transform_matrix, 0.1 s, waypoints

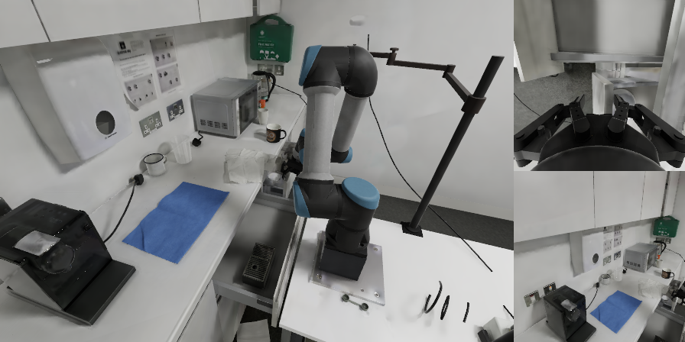R 289 -370 -71, 23 0 -97, 97 0 23, 60. Camera 112 657 707, 27 -77 -58, -94 -33 0
matrix: 0.001 0.973 0.231 0.289 1.000 -0.002 0.004 -0.370 0.004 0.231 -0.973 -0.071; gripper: 0.060

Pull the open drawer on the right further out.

matrix: -0.001 0.980 0.199 0.271 1.000 0.001 -0.001 -0.371 -0.001 0.199 -0.980 -0.072
